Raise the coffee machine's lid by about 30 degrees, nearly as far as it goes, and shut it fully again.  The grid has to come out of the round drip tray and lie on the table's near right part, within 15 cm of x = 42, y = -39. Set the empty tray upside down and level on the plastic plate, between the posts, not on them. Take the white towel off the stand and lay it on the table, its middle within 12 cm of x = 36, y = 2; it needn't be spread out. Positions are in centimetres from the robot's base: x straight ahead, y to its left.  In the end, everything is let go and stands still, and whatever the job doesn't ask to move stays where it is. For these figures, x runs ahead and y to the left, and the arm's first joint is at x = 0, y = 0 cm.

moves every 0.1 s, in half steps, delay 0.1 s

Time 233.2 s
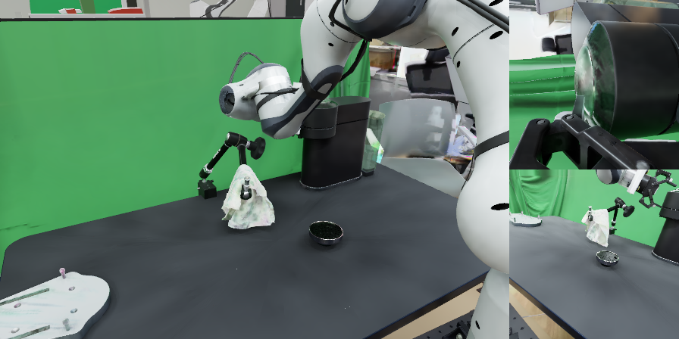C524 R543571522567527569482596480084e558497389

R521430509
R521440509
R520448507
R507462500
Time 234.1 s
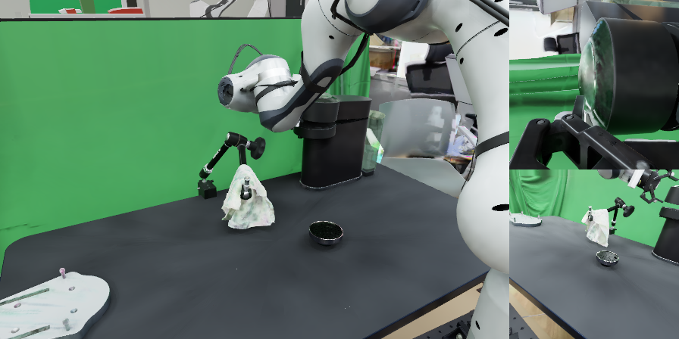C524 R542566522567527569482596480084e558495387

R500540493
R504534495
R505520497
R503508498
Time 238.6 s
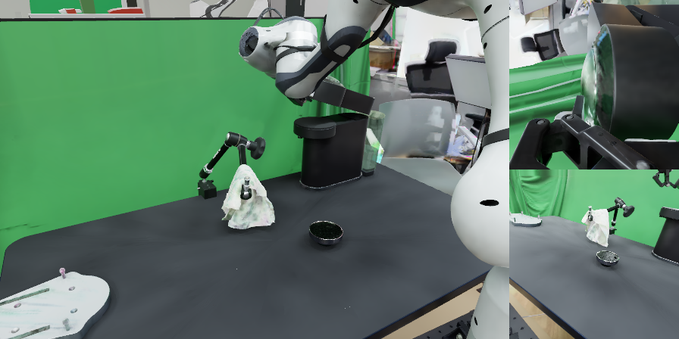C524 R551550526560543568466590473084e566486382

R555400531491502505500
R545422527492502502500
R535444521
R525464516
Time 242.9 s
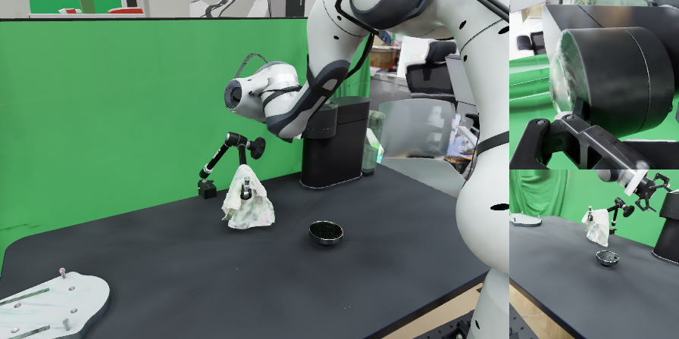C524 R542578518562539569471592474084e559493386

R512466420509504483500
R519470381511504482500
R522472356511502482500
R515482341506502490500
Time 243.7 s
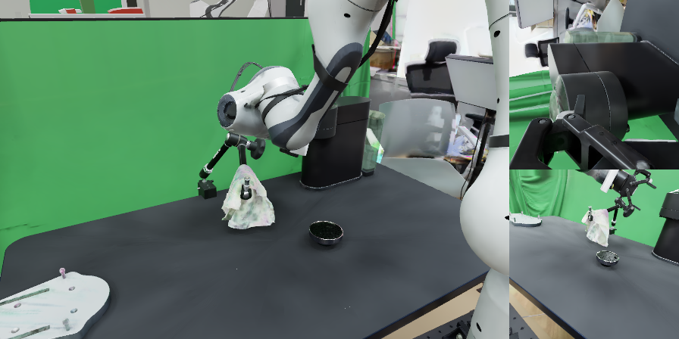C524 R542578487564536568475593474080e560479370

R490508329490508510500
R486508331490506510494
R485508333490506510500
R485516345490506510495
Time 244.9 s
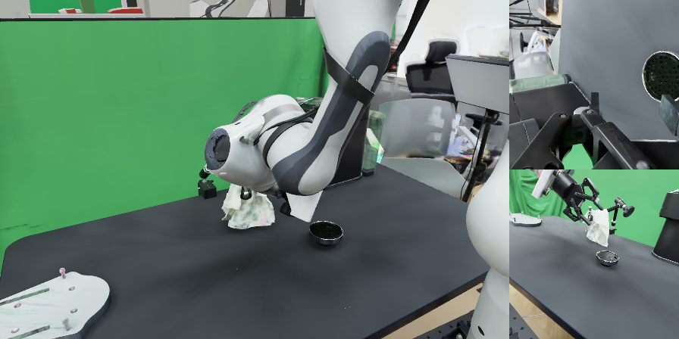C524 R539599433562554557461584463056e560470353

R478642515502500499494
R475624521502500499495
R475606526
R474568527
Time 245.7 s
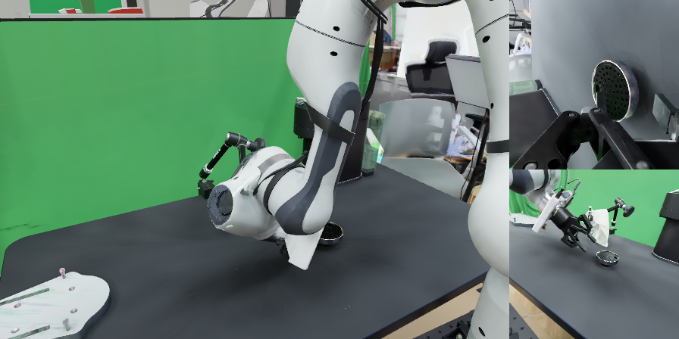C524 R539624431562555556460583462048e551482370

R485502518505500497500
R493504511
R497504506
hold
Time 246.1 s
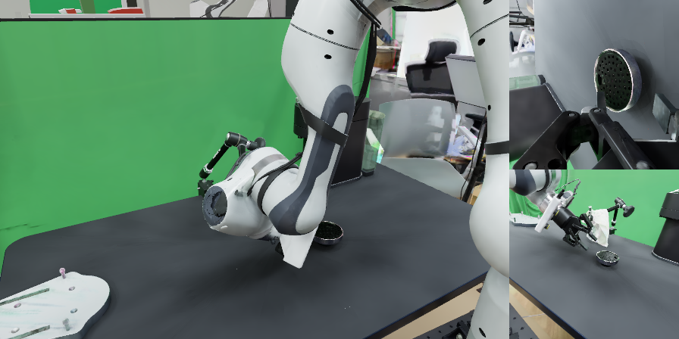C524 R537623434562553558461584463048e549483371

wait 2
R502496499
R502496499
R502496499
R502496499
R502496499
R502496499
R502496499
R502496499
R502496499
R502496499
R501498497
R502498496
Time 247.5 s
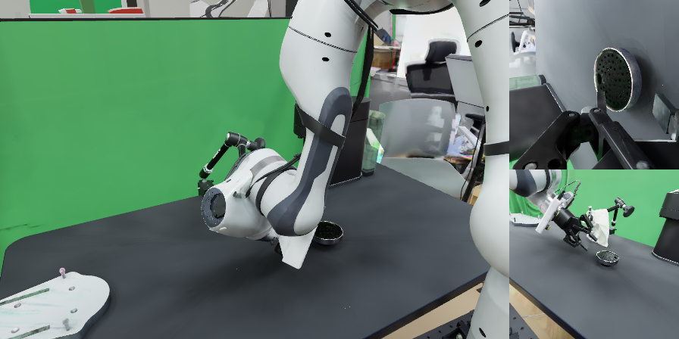C524 R536624434562553558461585464048e549484372

R502500496
R502500496
R511516503
R519532512
R524546521
R526562525
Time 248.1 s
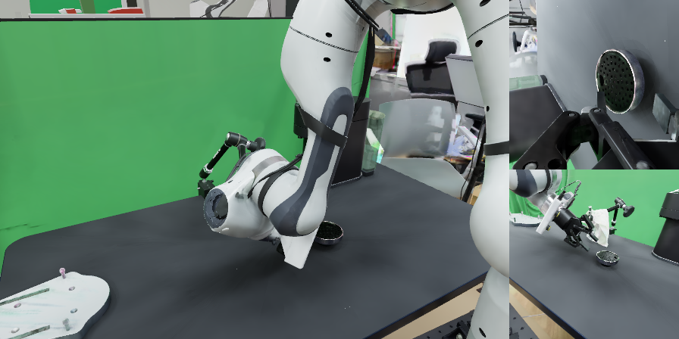C524 R538624435562552558462585465048e549484372

R523566524
R518564527
R512550530
R511538531
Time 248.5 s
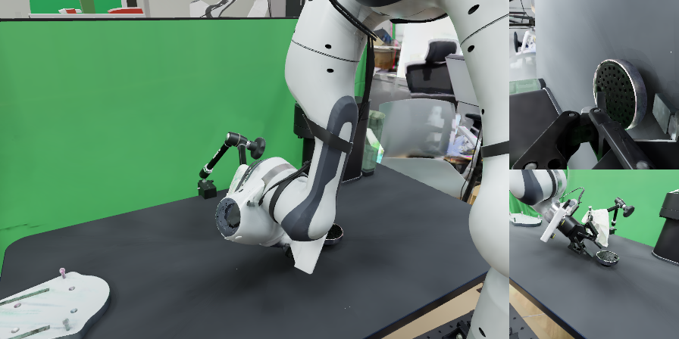C524 R543629438563551559463586465048e549487375

R511530531
R511526531
R505526525
R499524519
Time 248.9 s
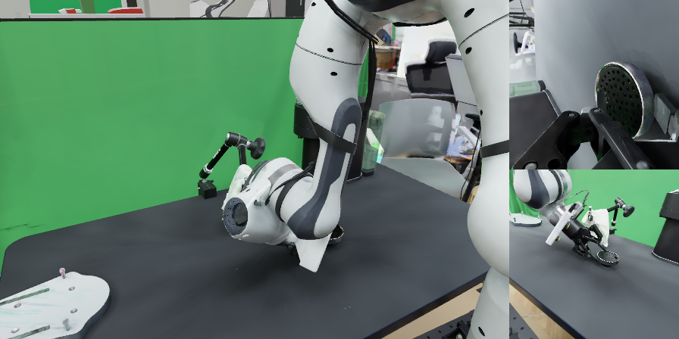C524 R547630441563551558462586465048e550488377

R494524513
R490524510
R490524510
R493522511
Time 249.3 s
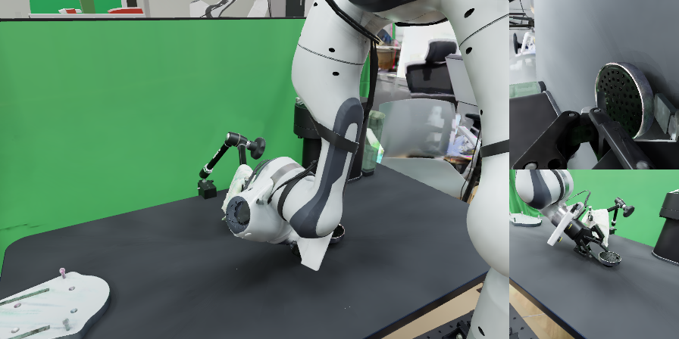C524 R547630442563552558462586465048e550488378

R498514513
R502504512
R505492513497498499489
R508484514497498499489
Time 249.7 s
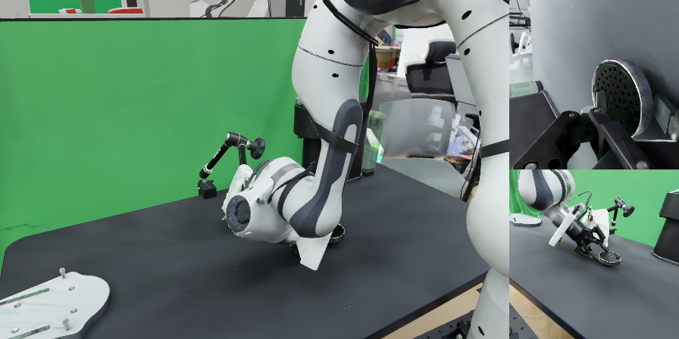C524 R547632443562552558461585465046e551489378

R510478513497498499483
R510472513497498499491
R509472511497498499481
R507474508497498499489
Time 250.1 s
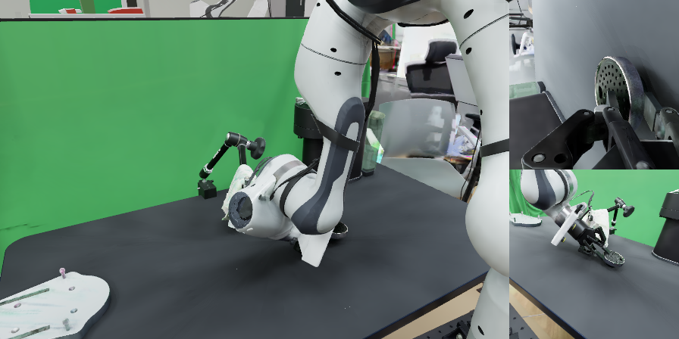C524 R548630445563552558461585466027e552488378

R506478503495496499474
R506482499495496499483
R505484497496498498483
R507484496496498498483
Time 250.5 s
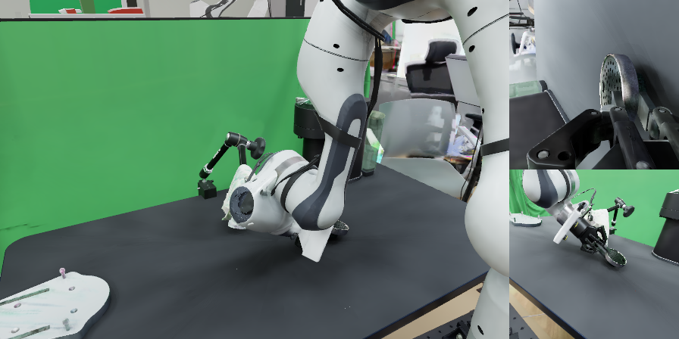C524 R548629446562553558460585465017e552487378

R506486494
R506486494
R506486494
R504490495
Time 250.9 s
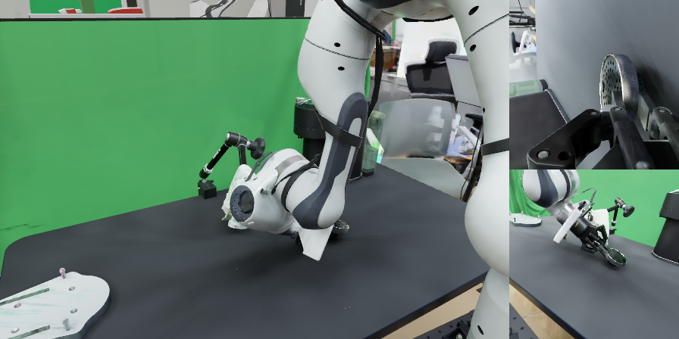C524 R549628446562553558461585464017e553487377

R504494495
R502498496
R501502497
hold
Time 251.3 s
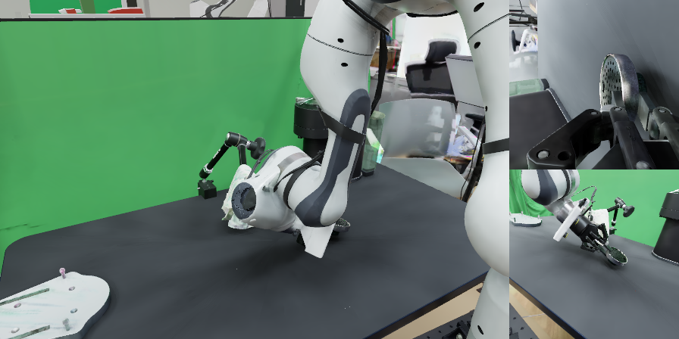C524 R549626446562553558462585463017e553485376

hold
hold
R534468503487508517490
R569434509474514531490
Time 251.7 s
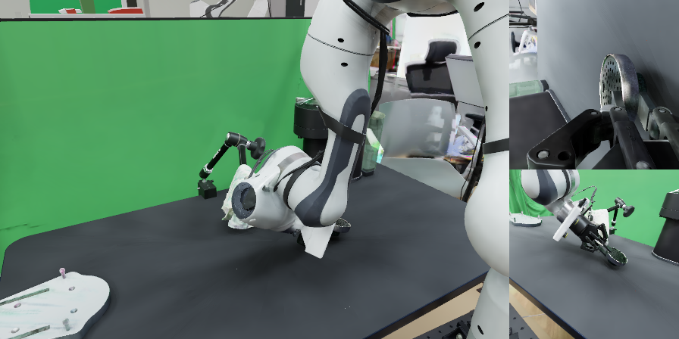C524 R549627446562553558462585463017e553485376

R602418513463520549490
R621410514458522559490
R624422507455520567490
R611444496458518563490
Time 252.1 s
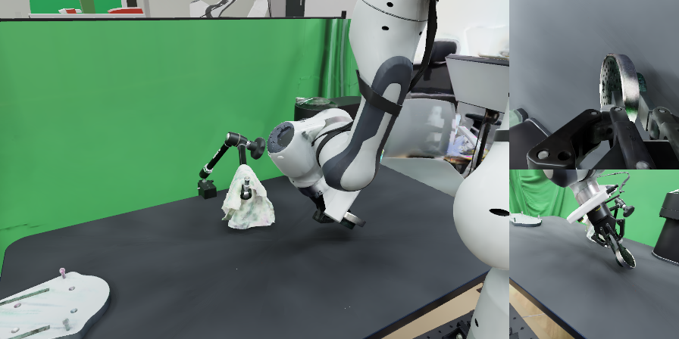C524 R562619449551578537438563453017e569475368

R577466493471512546490
R559484490474510543490
R534498487479506533490
R538502490475508537490
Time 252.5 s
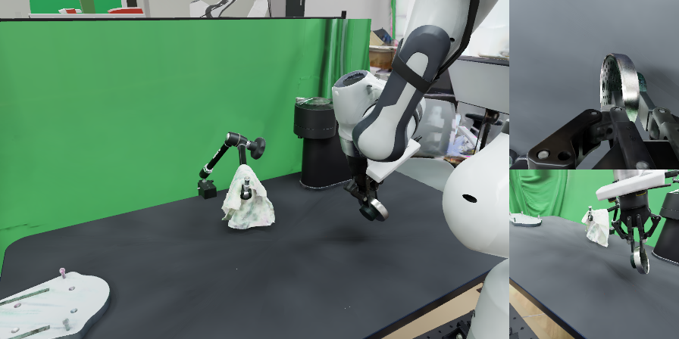C524 R577612450529594519419534452017e580469360

R534502492478506533490
R550502495474508543490
R538502499480506534490
R555502503473510545490
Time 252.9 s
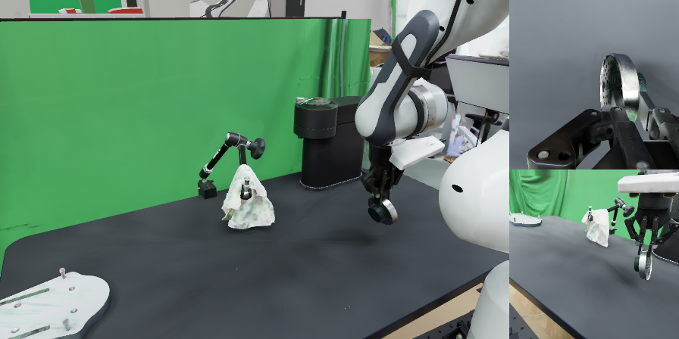C524 R585611449510599508412512454017e585469359

R562508504466512557490
R571514512460514571490
R580526523462516582490
R580538530463516588490
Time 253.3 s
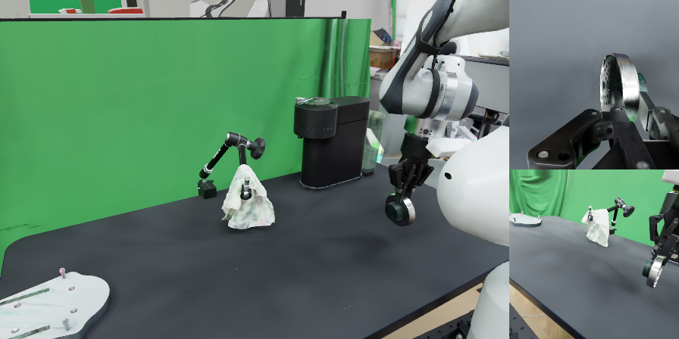C524 R597609447483598495409482461017e593471361

R575552535465516592490
R572560537466516593490
R565568537469514587490
R560574537474512579490
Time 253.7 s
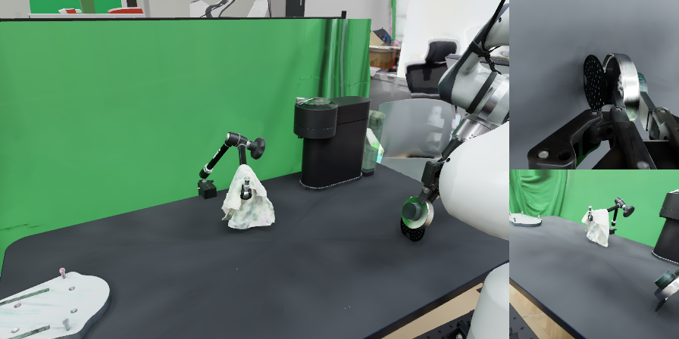C524 R611612448444581485422442476017e613484371

R542574533479508565490
R529568530482506554490
R510556522486502536490
R498544517490498522490
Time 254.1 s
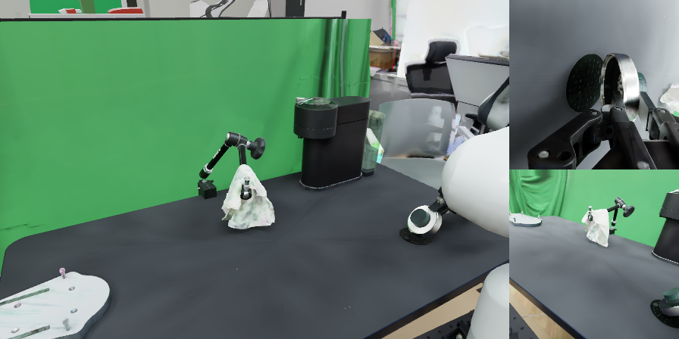C524 R620622451421560484442420485017e630505379

R493526511491496512490
R491516508492496507490
R491516505491496505514
R489518501491496505507
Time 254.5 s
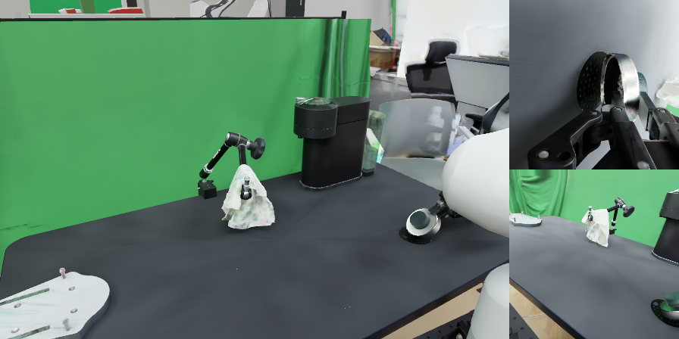C524 R621624453418555484446417486017e633512381

R493522500491496505516
R494526497491496505509
R495530496491496505516
R495532496491496505509
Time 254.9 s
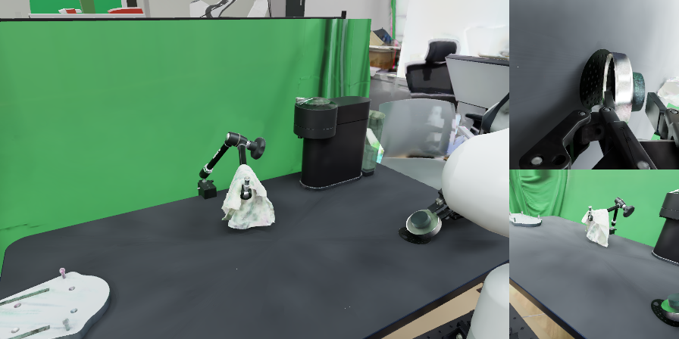C524 R621625454418556484446417486034e633513381

R494534494491496505515
R496536493491496505508
R498536492491496505511
R499538494490496503505
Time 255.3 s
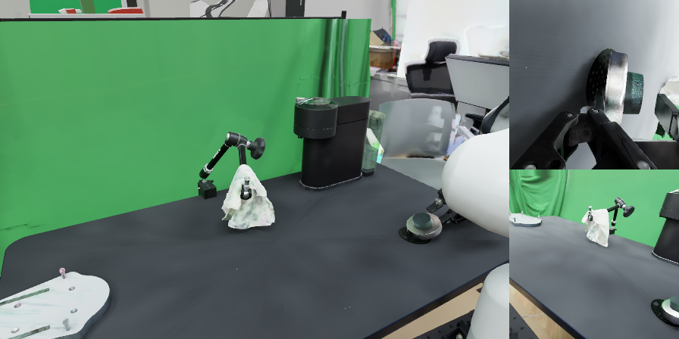C524 R621627454418555485447416486051e634516382

R506534494490494503500
R509532495490494503500
R518528495490494503500
R524524493490494503500
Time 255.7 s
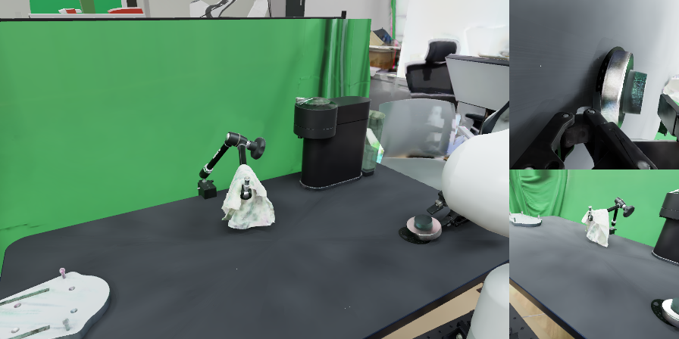C524 R623630455418555486447416486056e635519383

R533516493490492503500
R540510493490492503500
R530512492489492501500
R516516488488492502500
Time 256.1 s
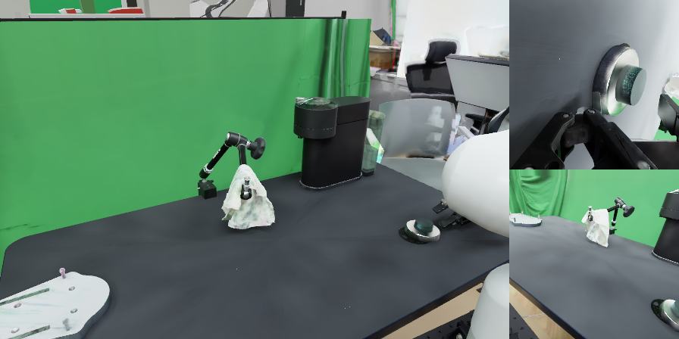C524 R628629457417555486447416485056e636522383

R504520484488494502500
R497522483488494502500
R496520481488494502500
R496520481488494502500
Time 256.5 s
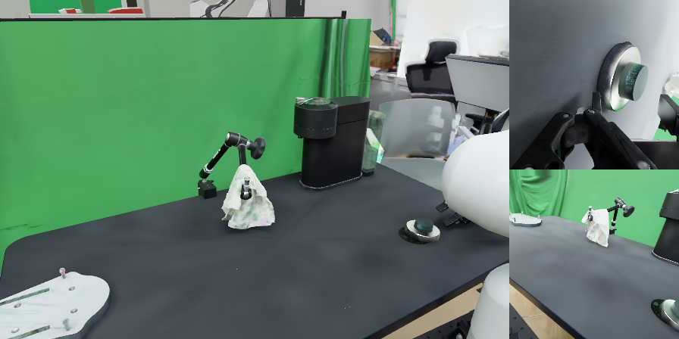C524 R630629457417555486447416485056e636524383

R498516488489496501500
R498512497491498500500
R498504501
R500498504
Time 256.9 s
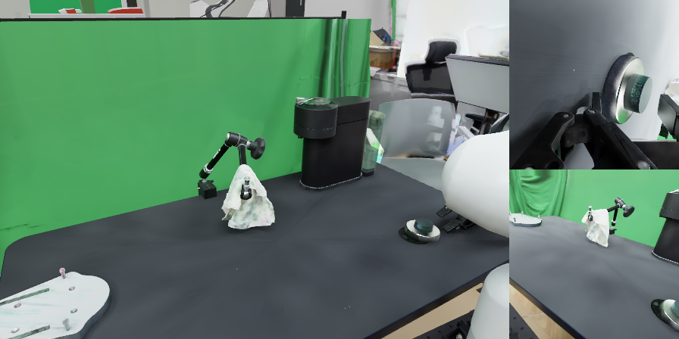C524 R629632455417553482449415487056e637527384

R499496503
R501494502
hold
hold
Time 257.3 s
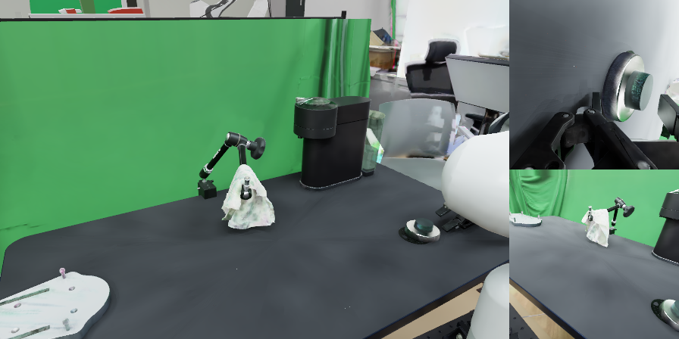C524 R629632456417553481448415488056e636528385

R500498496
R500498496
R500498496
R500498496
R500498496
R500498496
R500498496
R498498497
R498498497
R498498497
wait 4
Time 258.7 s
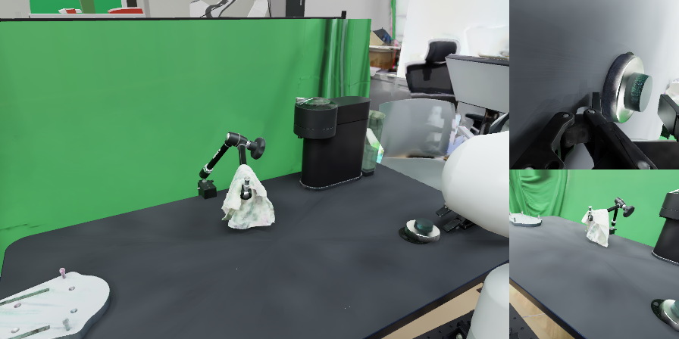C524 R629632455417553481449415489056e636528384

hold
hold
hold
hold
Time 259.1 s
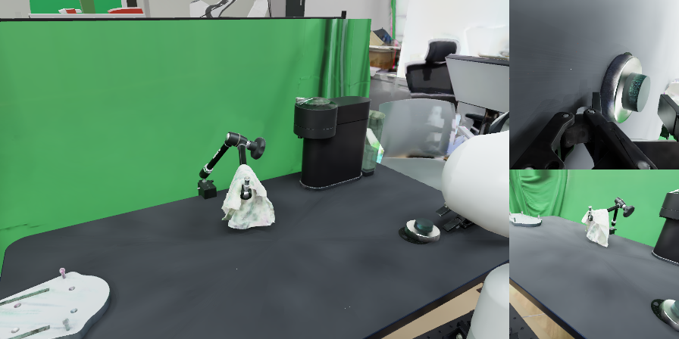C524 R629631455417553480449415489056e636526384

R501504502
R494486501508500477507
R489470501511500455507
R478456494516498435510
R465444483515496425505
R455452470514496420506
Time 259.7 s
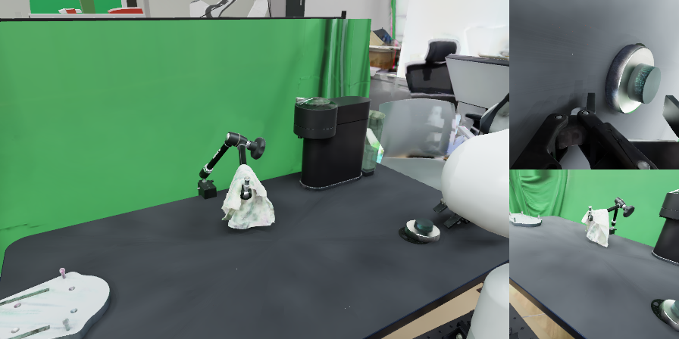C524 R629630458429569486433427484066e631513383

R454466460513498419500
R454482455513502419505
R456490456514504420500
R457494460514504420505
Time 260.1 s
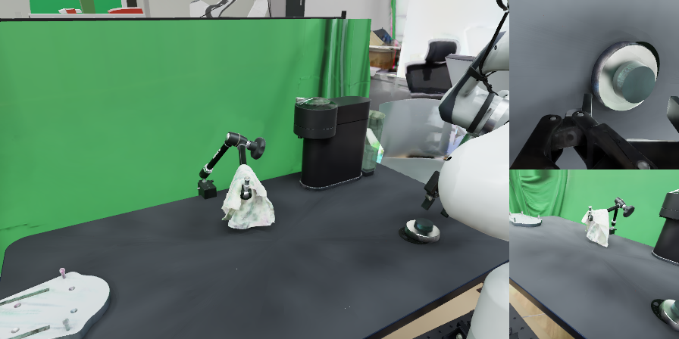C524 R623626457462592492411461477072e614490378

R456492468515504422500
R467490478513504446500
R477488488511504471500
R496488498506506487500
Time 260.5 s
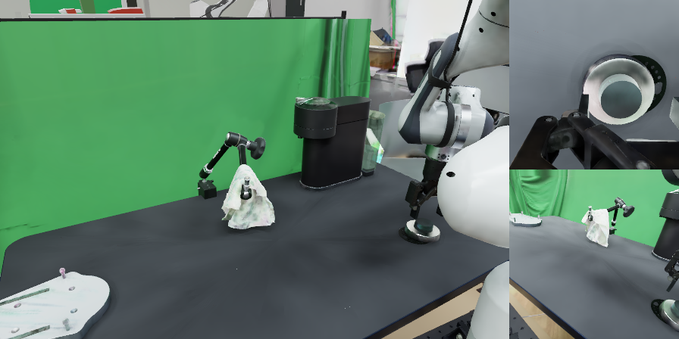C524 R616627452496600498403496475076e598480374

R515490503503506494500
R514494508502506496500
R507496512
R500498512
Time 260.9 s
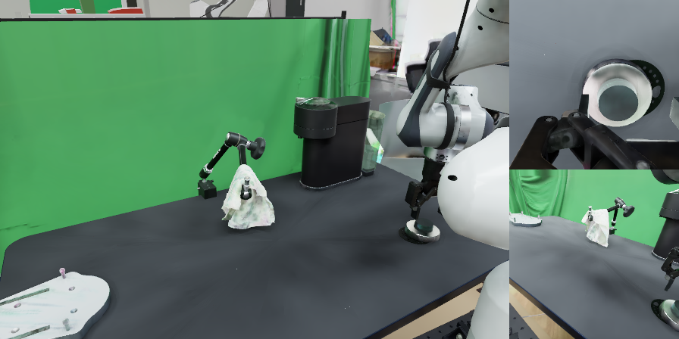C524 R617626451499600499403499476076e596478373

R497498511
R496500509
R497500506
R499500505
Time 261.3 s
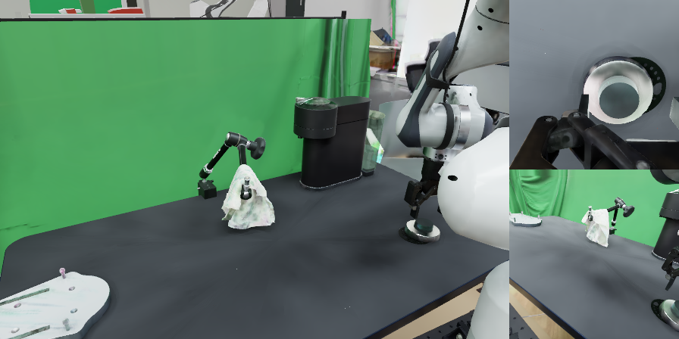C524 R616625452500600500403500478076e596478373

R503500505
R502500503
hold
hold
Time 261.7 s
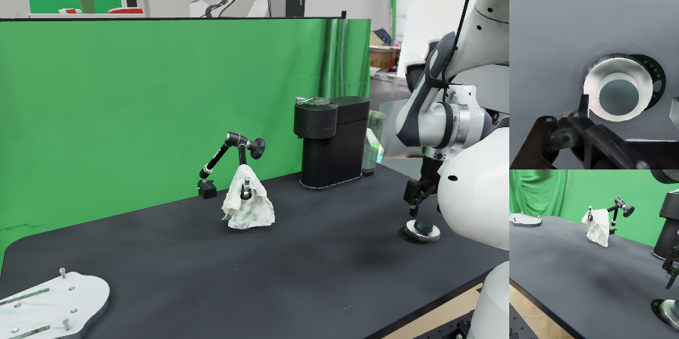C524 R616625452500600500403500478076e596478373

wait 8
R501518506
R504528511
R503532514
R503534514500498500494
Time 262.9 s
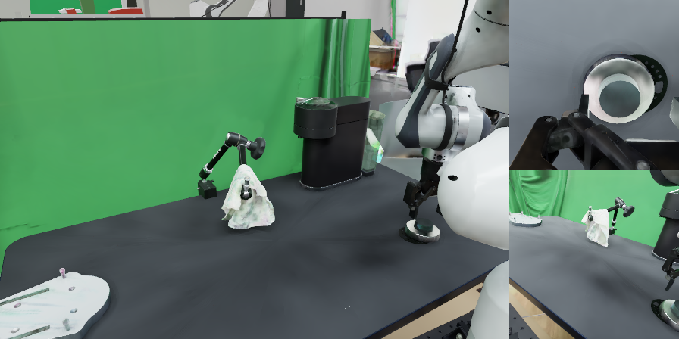C524 R617627453500600499402500478076e596479374

R503532514502498499494
R503528514
R503520514
R502518512
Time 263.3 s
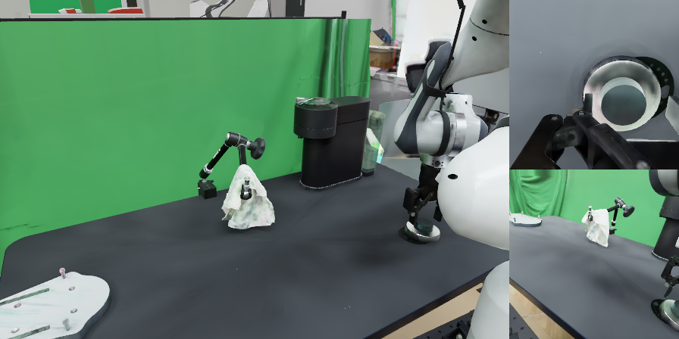C524 R617631453499600498403499477070e597482377

R501516511
R501518511
R503518510
R503512510504500500483
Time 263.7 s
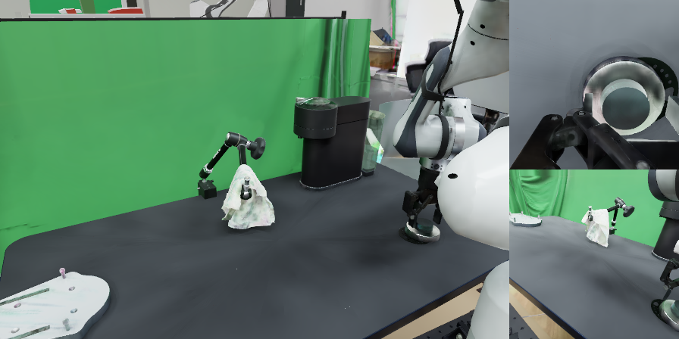C524 R617633453499600498403499477070e597483379

R503508510504500500483
R501504511504500500460
R501502511506500499460
R500502509504500500460
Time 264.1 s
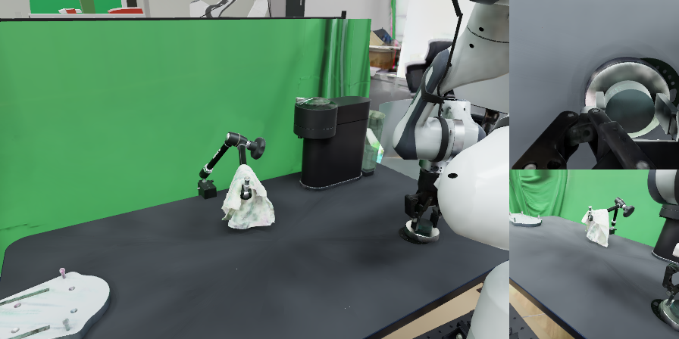C524 R617635454499600498403499477048e598484379

R501502506503500498460
R499502503502500499460
R498502501502500499460
hold
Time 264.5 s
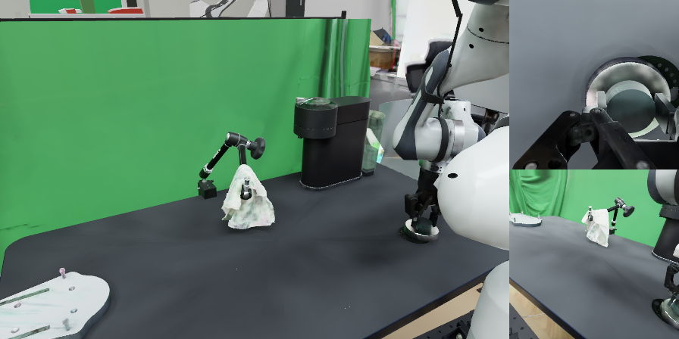C524 R617634455500600500403500477047e598484380

hold
R498502497
R498502497
R498502497
R498502497
R498502497
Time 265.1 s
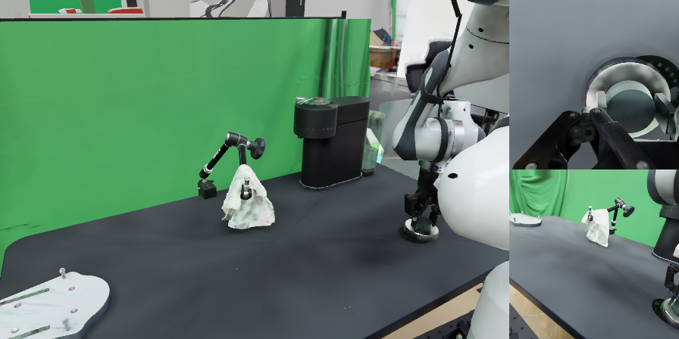C524 R617634455500600500403500477047e598484380

R498502497
R494470494
R489438493
R480410489
R471384482
R441380465
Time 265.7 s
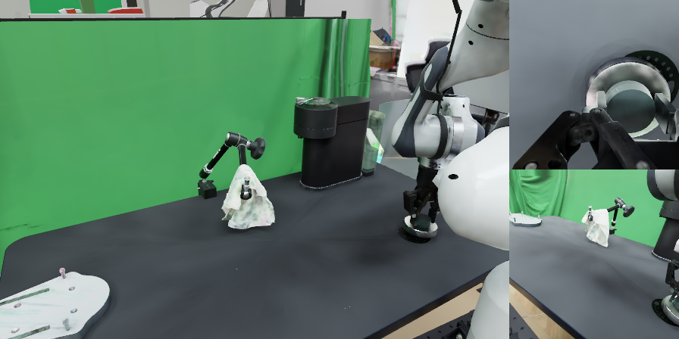C524 R616632456501600501403501477047e597483379

R412388451
R369410432
R339432419
R323446412
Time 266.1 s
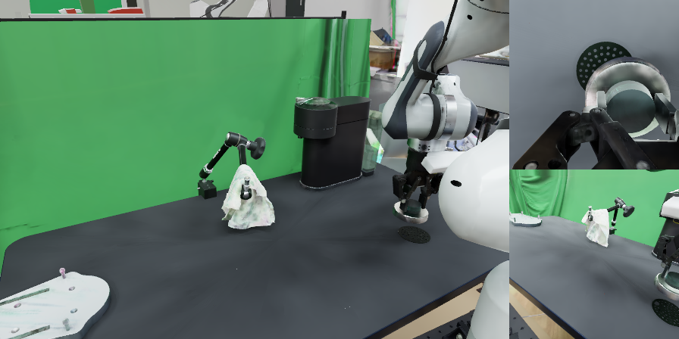C524 R603619453501600501403501477047e590474368

R319450410496504500490
R326452413
R332450416
R336452419
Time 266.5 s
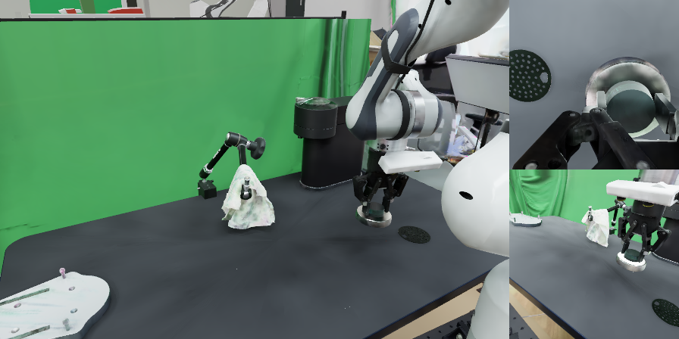C524 R574615442500600499403499478047e581469360

R337454420502504499490
R336456423
R336460423
R336462426499506498490
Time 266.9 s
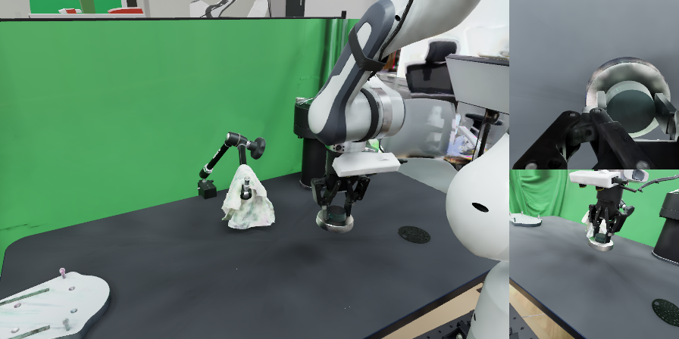C524 R547612432500600500402500478047e575467352

R337466428499506498490
R338470431499506498490
R337470437
R334474443
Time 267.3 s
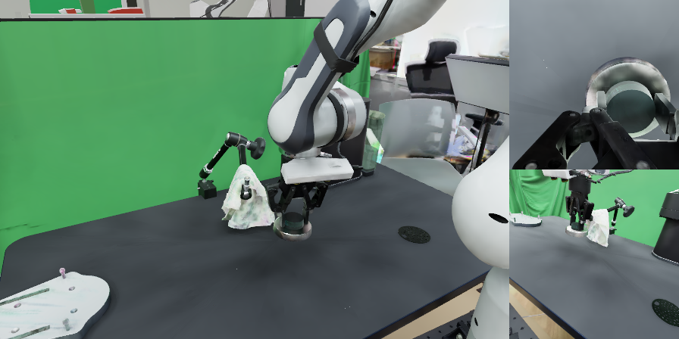C524 R520610420498600501402499480047e569466349

R331480447495504496490
R327488451495504496490
R325494452495504496490
R323498456494504494490
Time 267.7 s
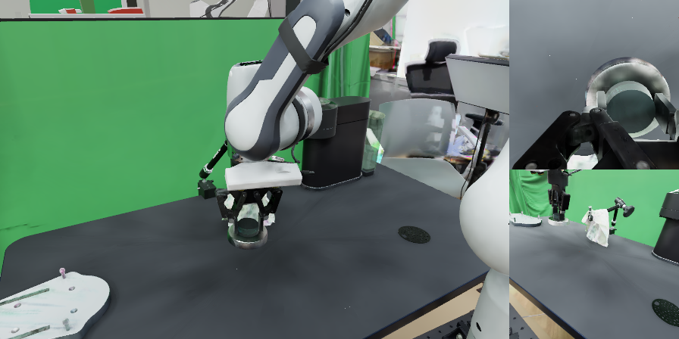C524 R494608410498600502402498480047e563468350

R320500455494504494490
R317502457494504494490
R316504460495504496490
R314504461495504496490
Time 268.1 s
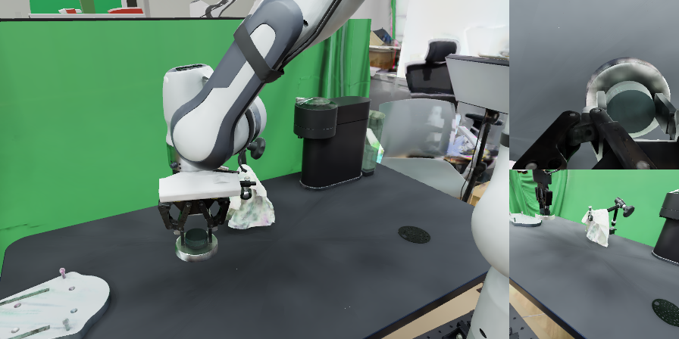C524 R467608401498600502402498481047e553473356

R313506464496504493490
R312504465496504493490
R311504468499504494490
R309504469499504494490
